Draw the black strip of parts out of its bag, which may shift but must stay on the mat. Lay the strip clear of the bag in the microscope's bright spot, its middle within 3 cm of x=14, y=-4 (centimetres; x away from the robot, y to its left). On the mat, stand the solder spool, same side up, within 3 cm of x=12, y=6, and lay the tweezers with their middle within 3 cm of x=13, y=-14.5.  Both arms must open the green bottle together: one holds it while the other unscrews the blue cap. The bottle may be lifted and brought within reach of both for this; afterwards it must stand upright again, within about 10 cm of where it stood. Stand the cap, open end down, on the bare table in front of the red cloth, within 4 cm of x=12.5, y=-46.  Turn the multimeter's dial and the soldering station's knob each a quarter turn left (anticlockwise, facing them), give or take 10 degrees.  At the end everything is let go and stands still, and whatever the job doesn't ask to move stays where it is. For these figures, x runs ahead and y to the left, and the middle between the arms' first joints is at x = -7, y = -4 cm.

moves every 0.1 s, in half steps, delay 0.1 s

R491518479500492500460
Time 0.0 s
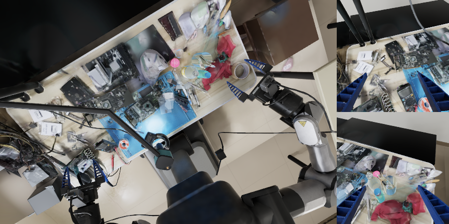C608 R593679234435557551562500579102e661628136 L437685143481559579597498524102e492674049

R481534458501484503460
R478544447500484504460
R479544450498484504460
R476542448498482504467
R477542449500484504483
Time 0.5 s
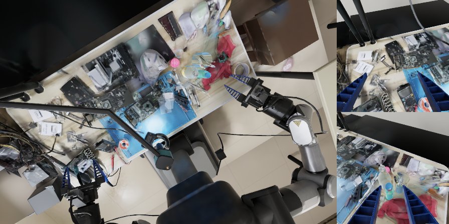C608 R588687223428555541549500587035e659634132 L437685143481559579597498524102e492674049

R477542449500484504495
R477542449498482504500
R479542450498482504500
R479544450500484504500
R477542449500484504500
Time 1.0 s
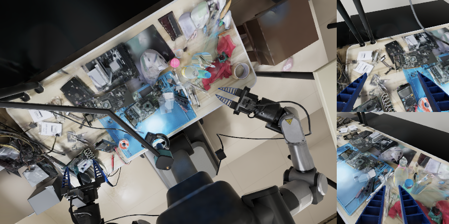C608 R583698210420553529534500594025e656641128 L437685143481559579597498524102e492674049

R476542448498482504500
R477542449499482502500
R477542449499484502500
R477542449498484504500
R476542448500484504500
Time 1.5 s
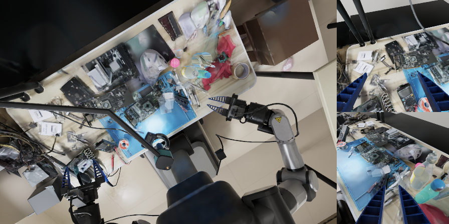C608 R577709196416551516518500598025e652647126 L437685143481559579597498524102e492674049

R475542450500486504500
R473544449499486502500
R472542451499488502500
R469540452500488504500
R468542453500490504500
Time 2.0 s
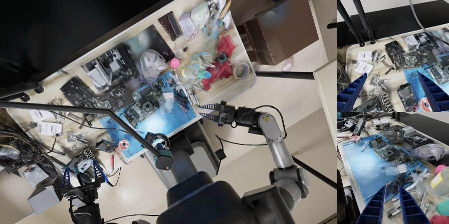C608 R571718185413549506506500600025e649652125 L437685143481559579597498524102e492674049

R466542454498494504500
R464540453498496504500
R463538455500496504500
R460538456
R459538458500502504500
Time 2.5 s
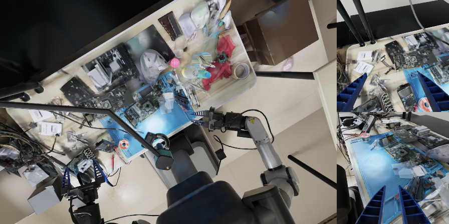C608 R561730172411546500500499600025e642658121 L437685143481559579597498524102e492674049

R456536459499502506500
R456540459497504505500
R453536461498504504500
R449532459498504504500
R445526464500506504500
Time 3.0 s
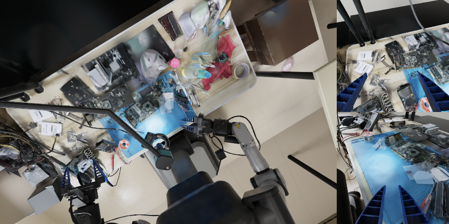C608 R550739162410543503503500600025e633663115 L437685143481559579597498524102e492674049

R444524465498506504500
R441518466499506502500
R438514467499508502500e480506487
R435508470499508502500e485504490
R436508468499506502500
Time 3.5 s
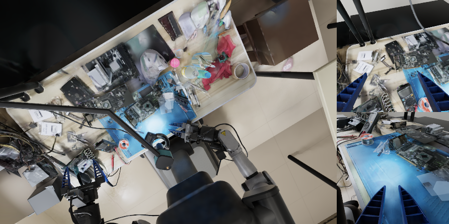C608 R535744155409541509510500600025e625666109 L437685143481559579597498524102e492674049

R432500475499508502500
R434500476498508499500e480506494
R458498485e502504510
R464498483501502503500
R464502487
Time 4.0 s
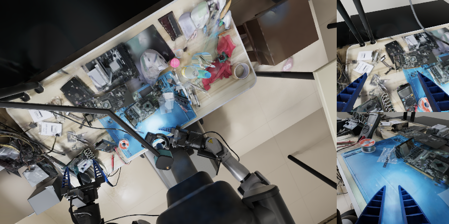C608 R521745150410541514516500599025e621667107 L437685143481559579597498524102e492674049

R465500486497504501500e494506506
R473500490e502504513
R476502485500502500500
R479502489
R486500492e504504514
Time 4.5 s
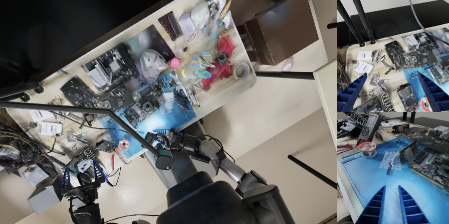C608 R514745147410540517519500598025e618669108 L437685143481559579597498524102e492674049

R489502494e510504519
R489502492
R489500494500502500500
R491500495
R489502494e502504510
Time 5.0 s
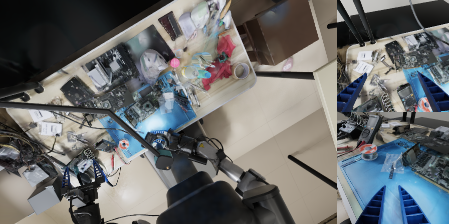C608 R511745146410540519520500598025e618669109 L437685143481559579597498524102e492674049

R491504495e505504516
R495502493
R499502497
hold
hold
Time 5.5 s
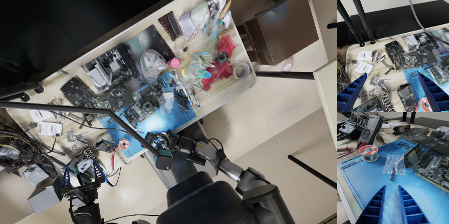C608 R509745146410540519521500598025e617670110 L437685143481559579597498524102e492674049

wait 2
R496502500
R493502501
R490500502
R490500502
R490500502
R490500502
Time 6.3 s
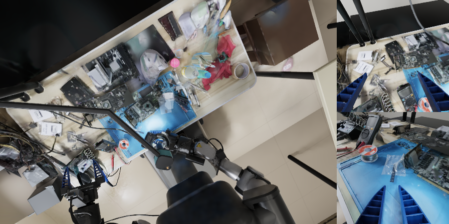C608 R508746146411540519521500598025e617670111 L437685143481559579597498524102e492674049

R487500502e500506516
R490498502e502504517
R492500498
R490500502
R489500503
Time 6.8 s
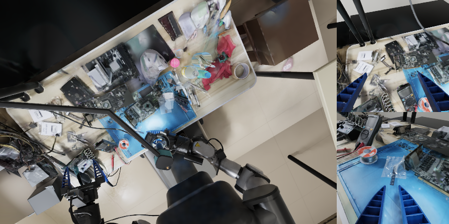C608 R506746147411540519521500598025e616671114 L437685143481559579597498524102e492674049

R490500502
R491500500
R490500502
R487500502
R490500502
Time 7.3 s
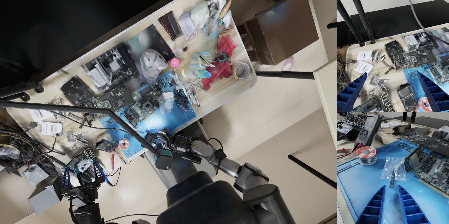C608 R504746147411541519521500598025e615672115 L437685143481559579597498524102e492674049

R490500502e498504512
R490500502e497504514
R488502501
R493502501
R496500500
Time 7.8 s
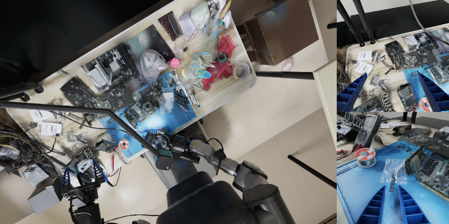C608 R502746148411541519521500598025e614673117 L437685143481559579597498524102e492674049

R498502499
R498502499
R499504502
R499504502
R499504502
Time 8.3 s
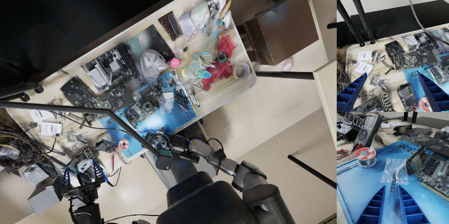C608 R501747148410540519520500598025e613673117 L437685143481559579597498524102e492674049

hold
R499502502
R499504502
R499504502
R499504502e502502508
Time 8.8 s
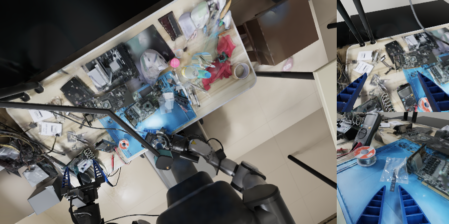C608 R501748148410540519520500598025e612673117 L437685143481559579597498524102e492674049

R502504501e502502510
R501506498
R501508498
R500500500
R500500500500500500500
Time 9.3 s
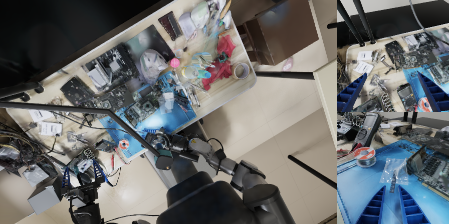C608 R500748148410540519521501598025e612674118 L437685143481559579597498524102e492674049

hold
hold
hold
hold
R501500503500500500495
R500500500500500500495
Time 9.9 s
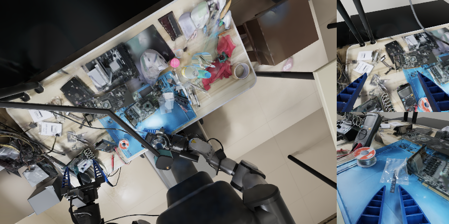C608 R500748148410540518520500598024e612674118 L437685143481559579597498524102e492674049

R500500500500500500492
R500500500500500500492
R500500500500500500492
R500500500500500500494
R500500500500500500495
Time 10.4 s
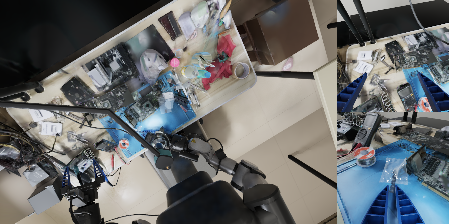C608 R500748148410540519520500598011e612674118 L437685143481559579597498524102e492674049

R500500500500500500495
R500500500500500500495
R500500500500500500495
R500500500500500500495
R521500495500500500506
R540498492
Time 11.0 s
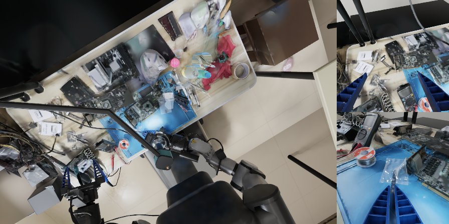C608 R501748148410539518520500598009e613673118 L437685143481559579597498524102e492674049

R551496493
R550494495
R551496498500496500500
R553496503500492500500
R551498511501486498500
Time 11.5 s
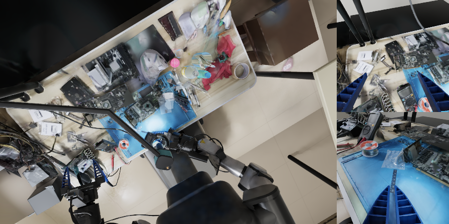C608 R513748146410540517518501598009e621670116 L437685143481559579597498524102e492674049

R543498514501484498500
R527496510502486501500
R520496506502490501500
R519498508500492500500
R517498507500492500500
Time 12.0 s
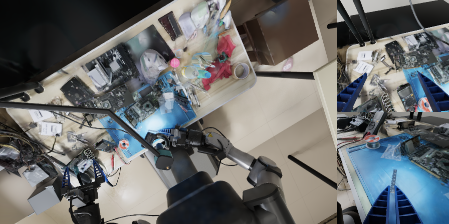C608 R523748149409541507508500600009e629668124 L437685143481559579597498524102e492674049

R510498503
R508500502
R509502505
R510502507
R510502507
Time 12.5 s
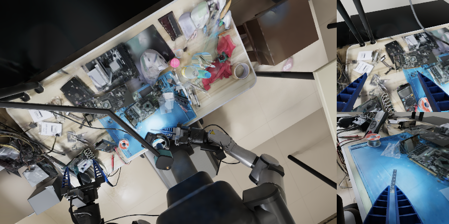C608 R525748150409540505505500600008e631668127 L437685143481559579597498524102e492674049

R510502507
R510504507500498500500
R505502503
R503500504
hold
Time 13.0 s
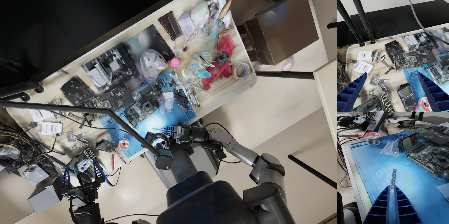C608 R527748150409540504504500600008e631667128 L437685143481559579597498524102e492674049

hold
R501500503501500498514
R501500503501500498513
R523490499500500500508
R548482499
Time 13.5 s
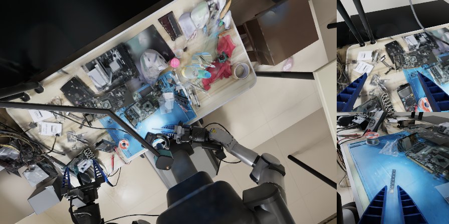C608 R528748151409541504504500600020e632666128 L437685143481559579597498524102e492674049

R561480512499506493500
R560480523498510487500
R557476526498510487500
R557478526496510486500
R556478528496510486500
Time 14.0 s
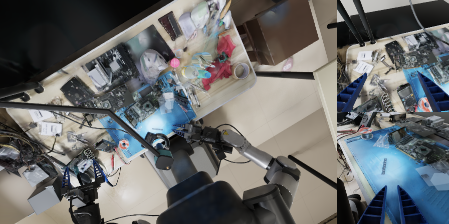C608 R543743156413549510512501599020e644657129 L437685143481559579597498524102e492674049

R556478528496510486500
R555480529496510486500
R554482531496510486500
R551486536496510486500
R549490540496510486500
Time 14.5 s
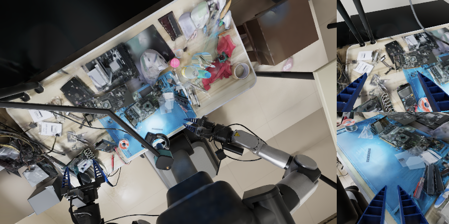C608 R558739165422560516522503597020e654645137 L437685143481559579597498524102e492674049

R544492544496510486500
R541494547498508487500
R537498549498508487500
R535502553498510487500
R532502555497508489500
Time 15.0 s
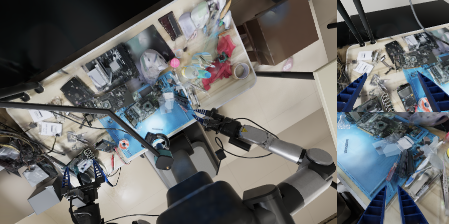C608 R570739178432570522533503595020e657635149 L437685143481559579597498524102e492674049

R532504555497508489500
R535508562498508487500
R532508558498506487500
R520504535499504493500
R516502529500504496500
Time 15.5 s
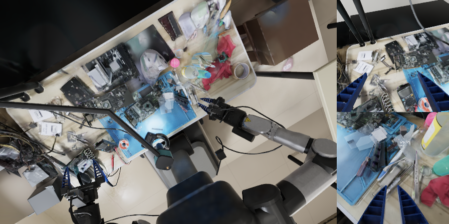C608 R578740193441577524540502592020e655629162 L437685143481559579597498524102e492674049

R518506530498506495500
R518504530499504493500e488486530
R513502523498502495500e489486528
R512502520498502495500
R510502519
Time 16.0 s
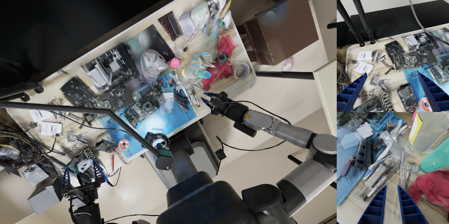C608 R582741200445580525543501590020e653626167 L437685143481559579597498524102e492674049

R507502513499502497500
R507502508
R507502508499502497500
R507502508
R505500507
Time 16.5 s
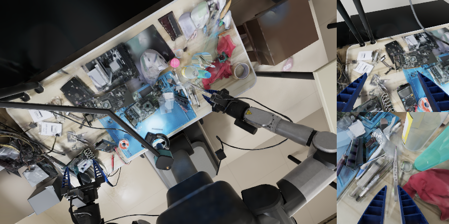C608 R584742203447581526544500590020e651625170 L437685143481559579597498524102e492674049

R505502507499502497500
R506502510
R503500506
hold
hold
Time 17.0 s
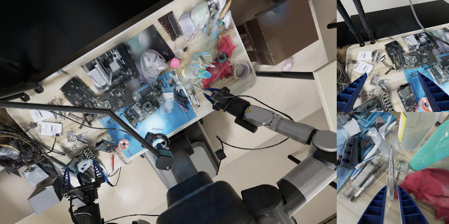C608 R585742205449582526545500589020e651625172 L437685143481559579597498524102e492674049

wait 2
R492512502
R486520506
R486516506
R488514505
R488514505
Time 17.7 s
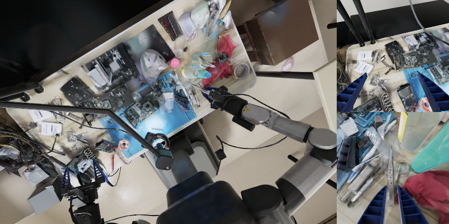C608 R583745206449582526545500589020e649627173 L437685143481559579597498524102e492674049

R489514503
R492508502
R495506502
R494508503
R492510502
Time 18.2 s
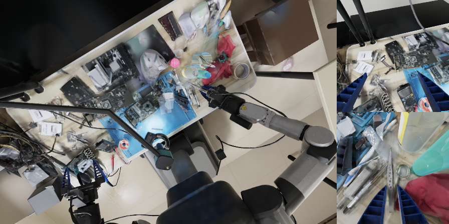C608 R582747207449582526546500589020e647630174 L437685143481559579597498524102e492674049

R491510500
R493508501
R495506502
R496502500
R496502498
